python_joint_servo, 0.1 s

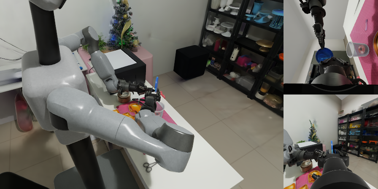R joints 18 40 -93 113 68 26 23, 501 48 248, 63 76 -14, 77 -64 0, 33. L joints -19 -42 110 -99 3 19 -57, 531 94 188, 77 -64 -1, -1 0 -100, 1. Camera 20 -681 926, 36 68 -64, 88 -47 0
right.servo_j([0.317, 0.696, -1.625, 1.980, 1.178, 0.457, 0.404])
right.gripper.move(0.033)
left.servo_j([-0.333, -0.733, 1.914, -1.726, 0.052, 0.327, -0.989])
left.gripper.move(0.001)

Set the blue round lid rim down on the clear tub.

right.servo_j([0.318, 0.691, -1.626, 1.981, 1.179, 0.455, 0.404])
right.gripper.move(0.032)
left.gripper.move(0.000)
